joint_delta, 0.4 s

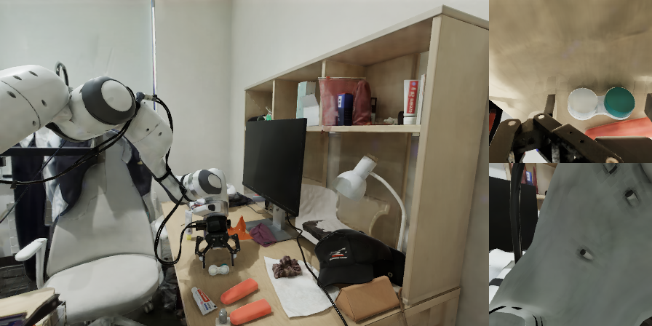R joints 43 56 -23 -84 -5 111 142, 568 166 17, -22 -53 -82, 92 -38 0, 88. Camera 234 -486 461, 54 83 -13, 84 -55 2

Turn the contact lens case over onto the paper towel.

R501500498502503497500446
